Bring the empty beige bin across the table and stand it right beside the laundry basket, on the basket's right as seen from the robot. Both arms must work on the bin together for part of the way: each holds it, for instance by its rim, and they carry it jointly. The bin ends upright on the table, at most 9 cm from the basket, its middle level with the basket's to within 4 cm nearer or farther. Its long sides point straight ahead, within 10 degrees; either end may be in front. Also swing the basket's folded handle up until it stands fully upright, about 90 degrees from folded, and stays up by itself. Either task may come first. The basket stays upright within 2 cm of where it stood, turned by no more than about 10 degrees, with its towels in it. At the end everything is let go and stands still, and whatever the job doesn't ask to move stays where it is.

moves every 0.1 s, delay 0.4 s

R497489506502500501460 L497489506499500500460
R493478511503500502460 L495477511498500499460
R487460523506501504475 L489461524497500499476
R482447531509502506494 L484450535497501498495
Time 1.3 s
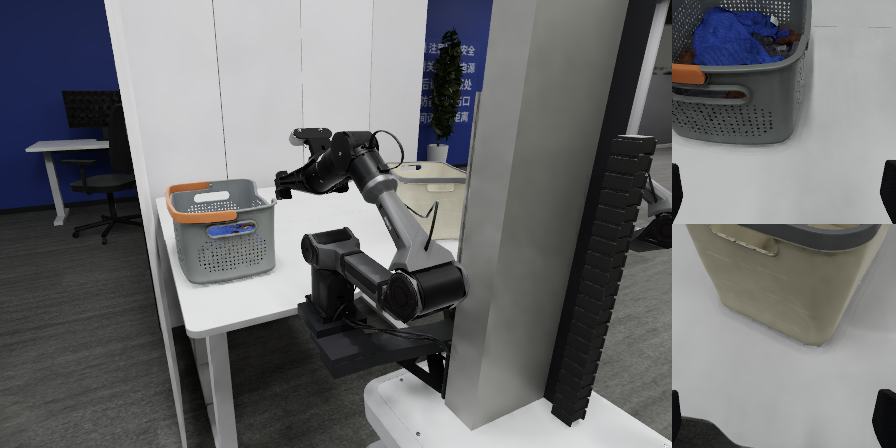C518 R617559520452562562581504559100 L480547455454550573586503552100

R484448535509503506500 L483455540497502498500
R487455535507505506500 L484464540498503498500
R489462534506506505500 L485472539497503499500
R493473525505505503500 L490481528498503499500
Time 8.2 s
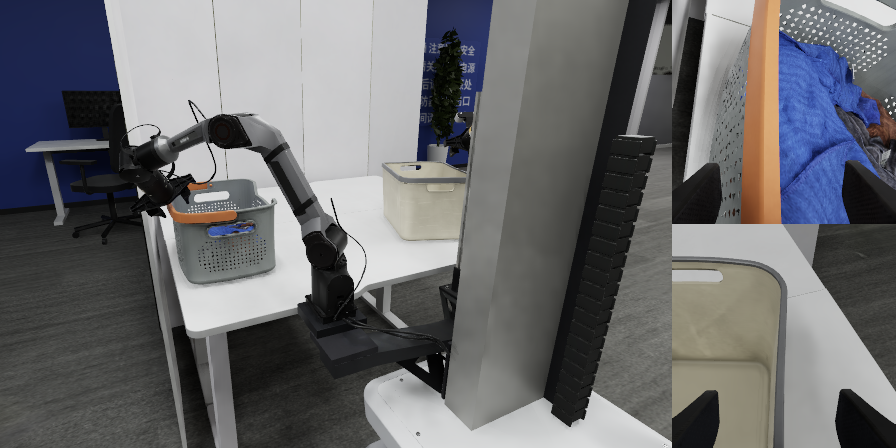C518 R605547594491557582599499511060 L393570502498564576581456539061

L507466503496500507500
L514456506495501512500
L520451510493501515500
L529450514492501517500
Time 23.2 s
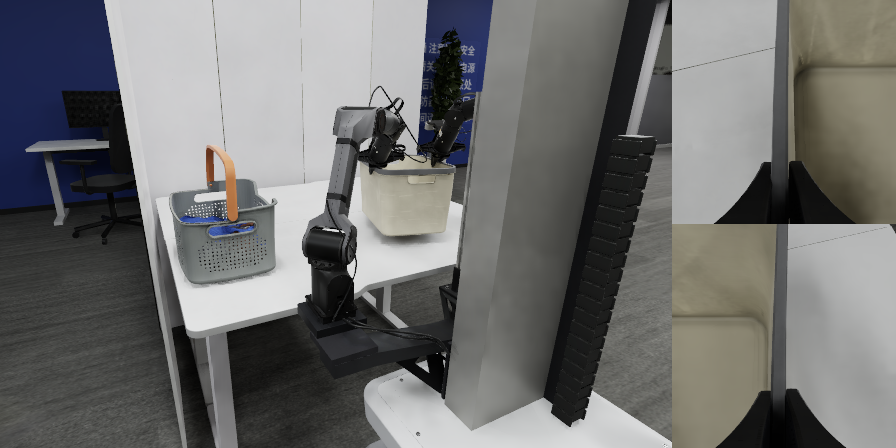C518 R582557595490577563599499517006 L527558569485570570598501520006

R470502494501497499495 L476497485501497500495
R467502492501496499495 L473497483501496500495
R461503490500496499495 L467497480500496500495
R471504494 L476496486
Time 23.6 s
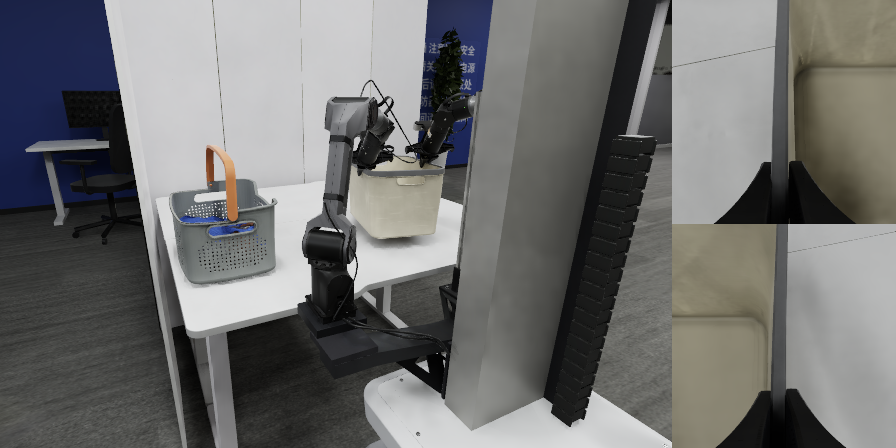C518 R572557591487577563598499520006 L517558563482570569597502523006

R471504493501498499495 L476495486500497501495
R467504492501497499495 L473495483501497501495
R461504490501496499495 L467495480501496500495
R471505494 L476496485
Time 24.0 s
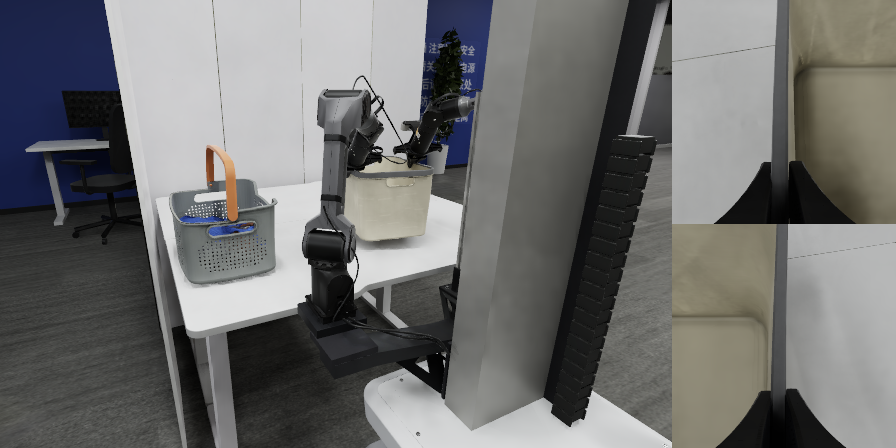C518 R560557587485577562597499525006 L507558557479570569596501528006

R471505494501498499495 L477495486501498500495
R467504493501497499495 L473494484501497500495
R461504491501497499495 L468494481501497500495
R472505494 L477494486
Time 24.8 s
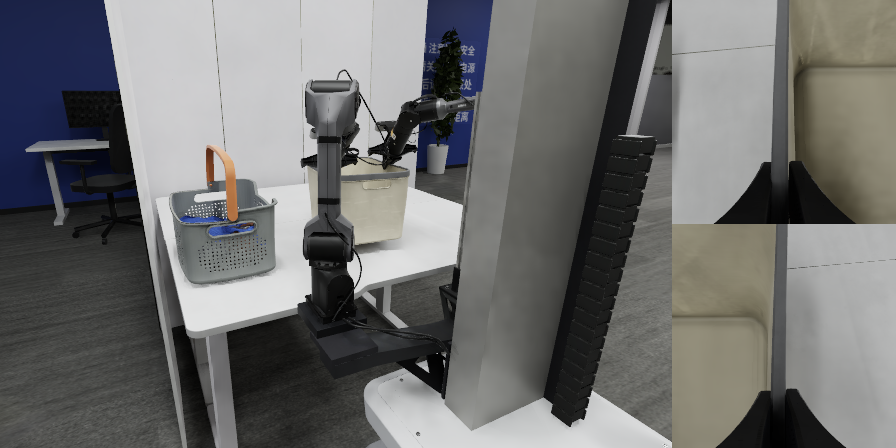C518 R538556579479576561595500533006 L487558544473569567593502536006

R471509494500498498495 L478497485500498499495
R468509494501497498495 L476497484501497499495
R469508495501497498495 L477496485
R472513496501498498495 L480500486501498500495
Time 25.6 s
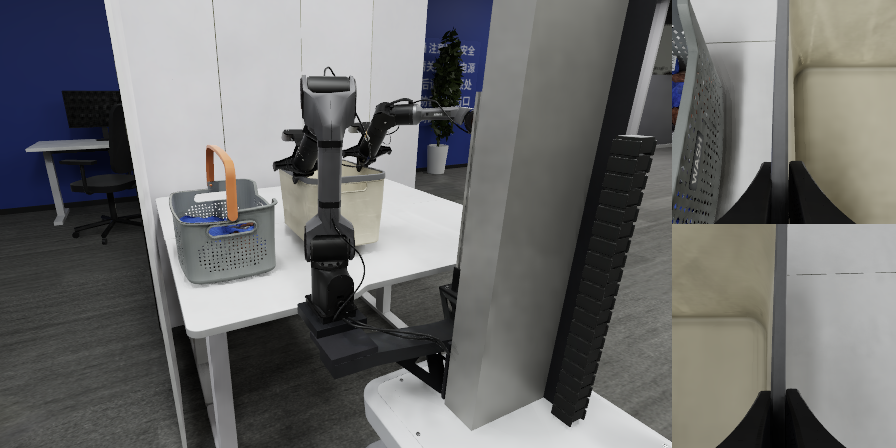C518 R516557571475577559592500540006 L469558533468570564590502543006

R495516505 L500502499
R496517506 L500503500
R496517507 L500502501
R497513508502501499495 L501498503
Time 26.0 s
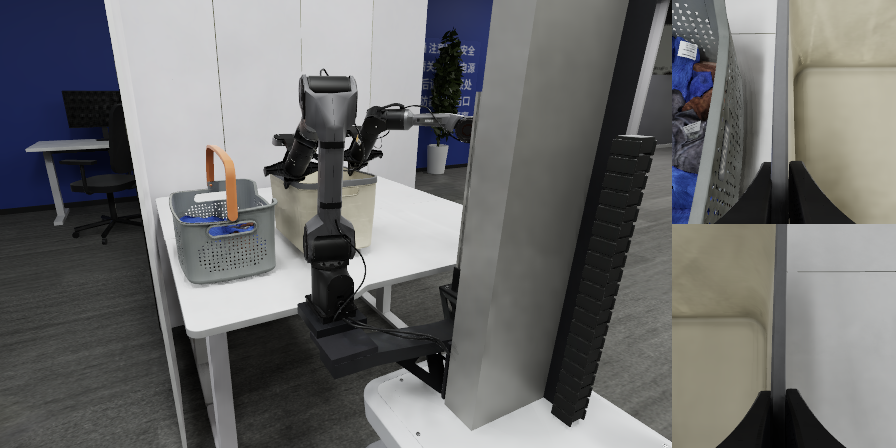C518 R510560569474577558591499542006 L463561529467570563589502545006

R498514509 L502498504
R500516510 L503500505
R500518510 L503502506
R501517510 L503501506
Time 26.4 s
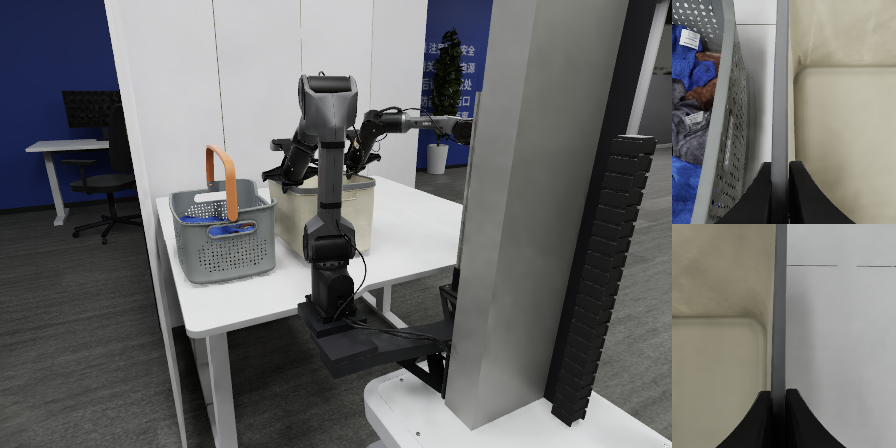C518 R509562567474577558590499543006 L462564527467571562589501546006

R502514510501502499539 L504498506502502501540
R502514510501502499539 L504498506501501500540
R504514510500504500528 L502499503501499498528
R509516515498507500509 L497502498500495496508
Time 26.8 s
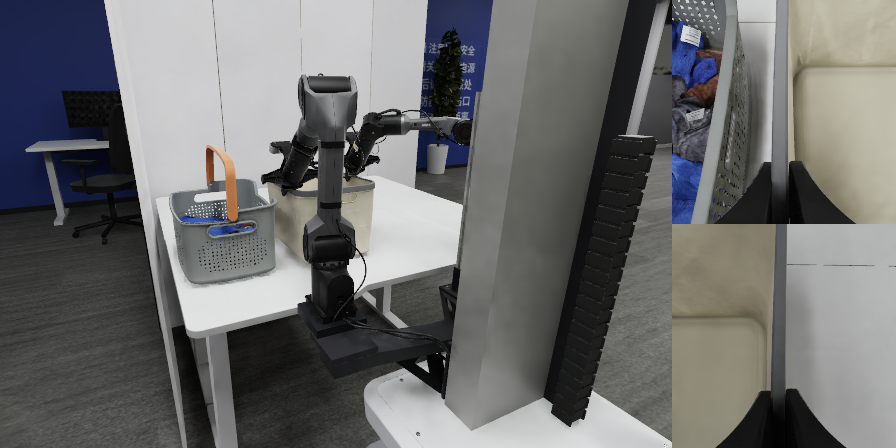C518 R508564567473577558590499543006 L462566527467570563589501546006

R512516517498509500500 L496503497499494496500
R511513515498508500500 L496503497499494496500
R509511512498506500500 L496504497499495496500
R505506507499504500500 L498504497499496497500
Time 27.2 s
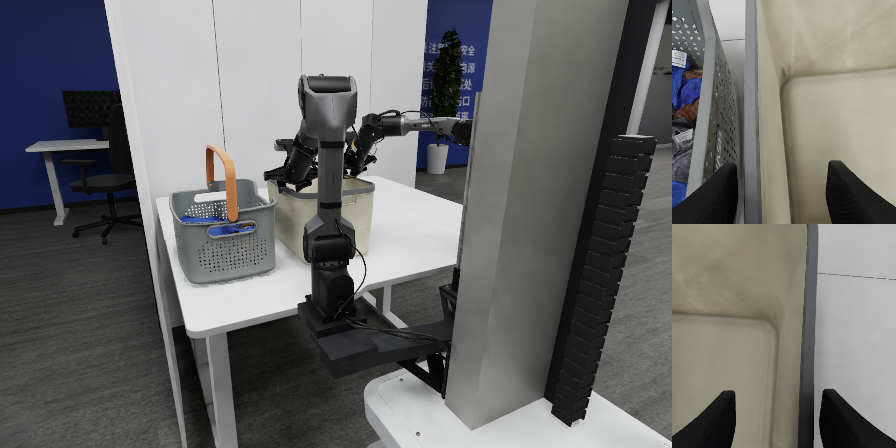C518 R505564565470575559587497549044 L464564530469567567592505539044

R502503502 L499503498
L499503499
L499502500
hold
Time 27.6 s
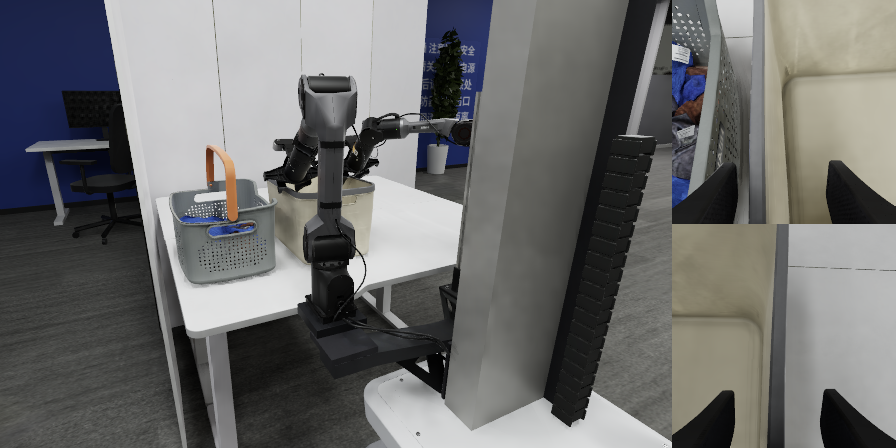C518 R508567569474576559590497544044 L464564529468568566591502542044

hold
hold
R502488496502500501500 L501488497502501502500
R503476493503500502500 L503476493504501502500
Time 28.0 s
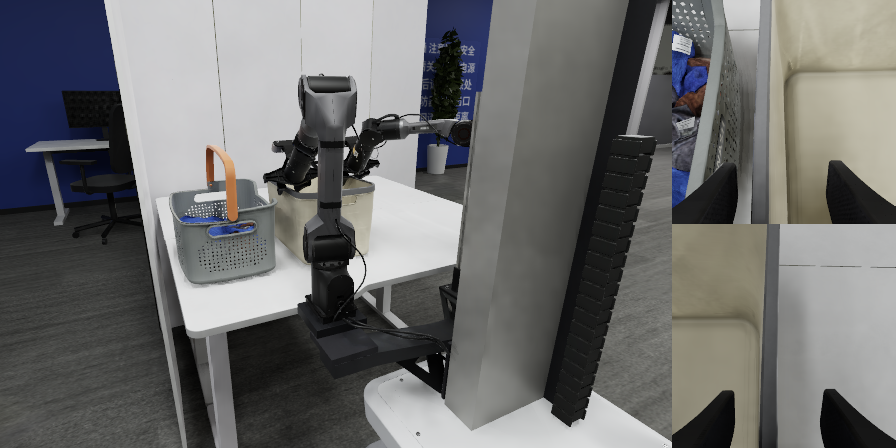C518 R508567570474576559590497543044 L463565529468569565590501544044

R506462485507500504500 L506463486508501504500
R509451478511500506500 L510454480511501506500
R509452476514500508500 L513458478509500504500
R509456478516500508500 L512464477504500502500
R505471486511500506500 L508480483
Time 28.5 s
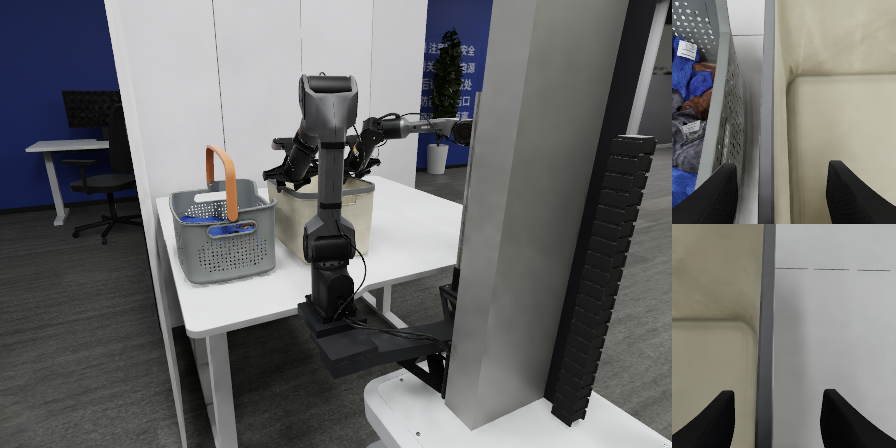C518 R509565569474575561590496542044 L463561528466567566590501544044

R501483493506499504500 L506491491
R499491497502499503500 L505496497
R499495498 L503496499
R499495498 L503496499
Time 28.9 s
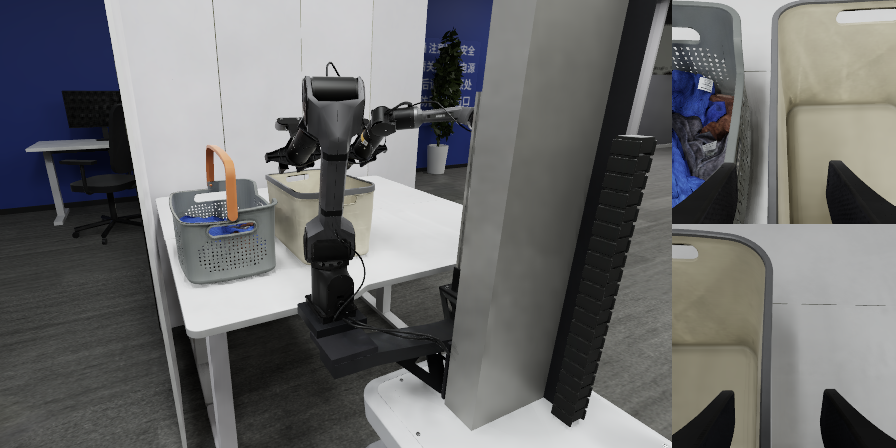C518 R512551562470563572591496542044 L466547522463559572590502544044

R499494498 L503496499
R500494498 L503497499
R499496498 L502498499
R499498499
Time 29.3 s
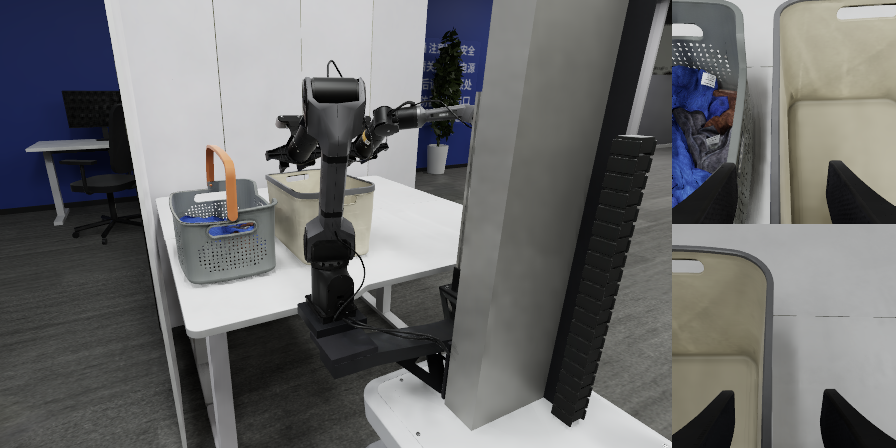C518 R512549562468560574591496542044 L467547521463560571590502545044

hold
hold
hold
hold
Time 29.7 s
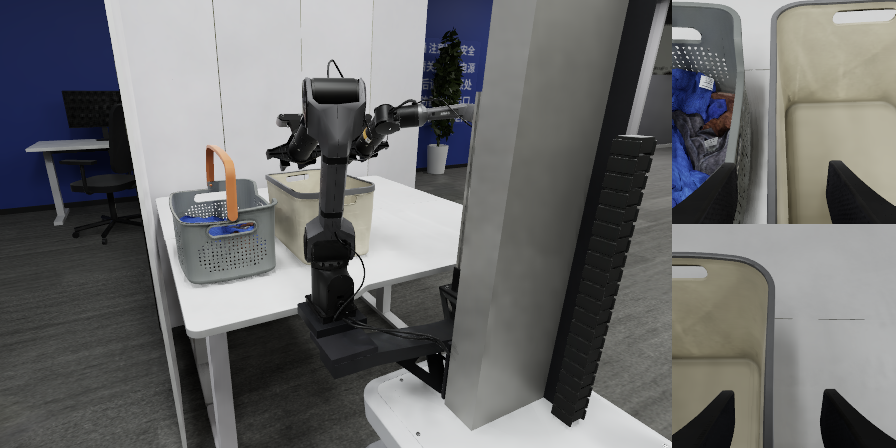C518 R512548561467559574590497542044 L467546521464559572590501544044

hold
hold
hold
hold
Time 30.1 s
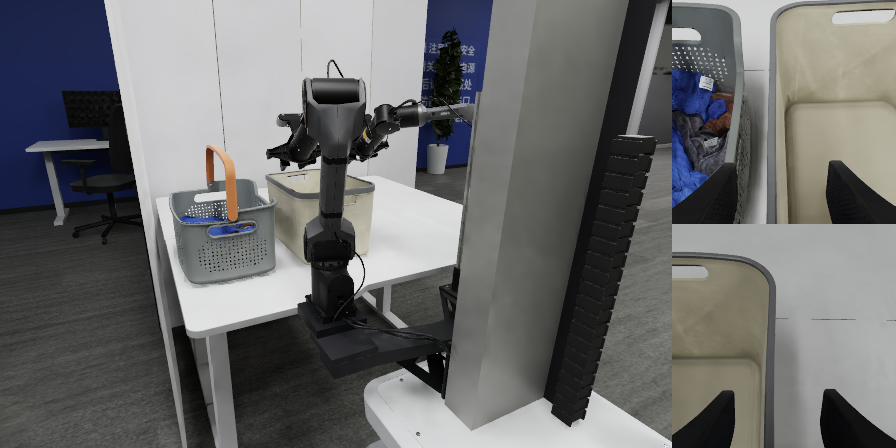C518 R512548561467559574590497543044 L467545521464559572590501544044

hold
hold
hold
hold
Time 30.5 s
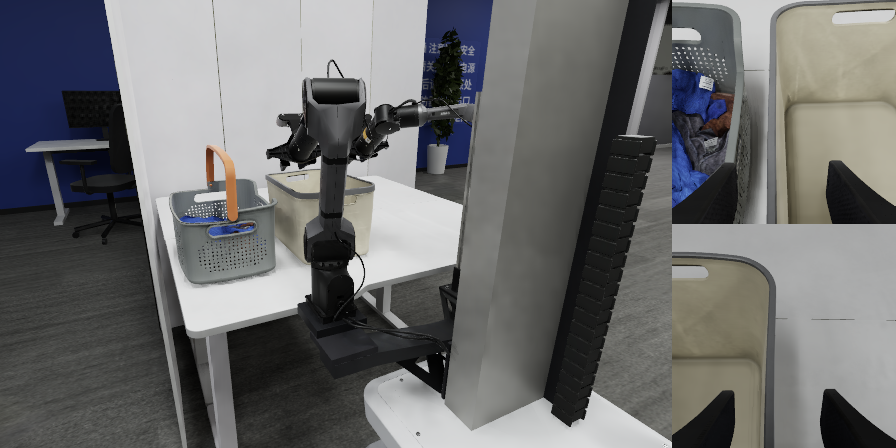C518 R512548561467559574590497543044 L467545521464559572590501544044

hold
hold
hold
hold
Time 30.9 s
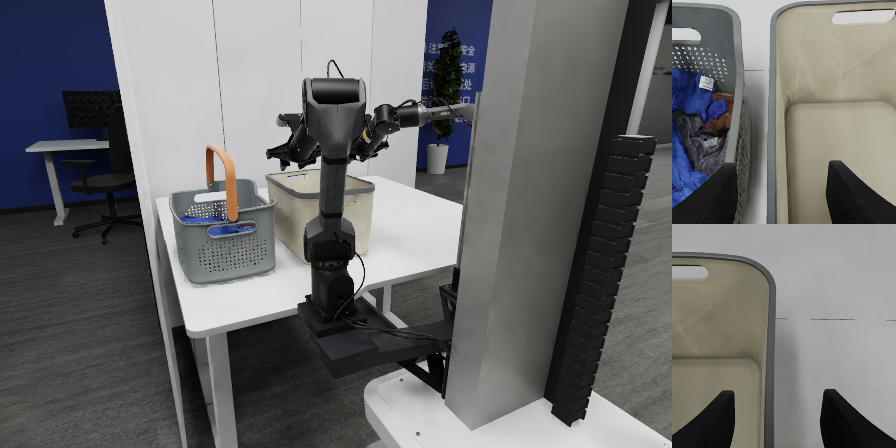C518 R512548561467559574590497543044 L467545521464559572590501544044

done
